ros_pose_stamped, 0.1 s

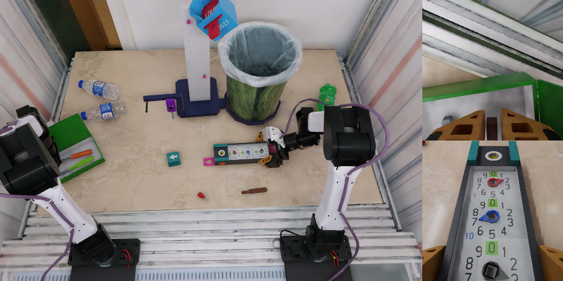R 319 -175 23, -2 86 -50, 100 4 3, 68. L 281 522 27, -5 23 -97, 91 41 5, 8. Camera -168 -5 967, 49 0 -87, -2 -100 -1
right_pose: {position: {x: 0.3187, y: -0.1750, z: 0.0230}, orientation: {x: -0.596, y: -0.630, z: -0.352, w: 0.352}}
right_gripper: {position: 0.0680}
left_pose: {position: {x: 0.2810, y: 0.5224, z: 0.0271}, orientation: {x: -0.535, y: -0.837, z: -0.084, w: 0.082}}
left_gripper: {position: 0.0078}

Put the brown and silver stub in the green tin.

right_pose: {position: {x: 0.3188, y: -0.1769, z: 0.0212}, orientation: {x: -0.598, y: -0.635, z: -0.345, w: 0.346}}
right_gripper: {position: 0.0268}
left_pose: {position: {x: 0.2739, y: 0.5151, z: 0.0194}, orientation: {x: -0.536, y: -0.837, z: -0.073, w: 0.084}}
left_gripper: {position: 0.0034}
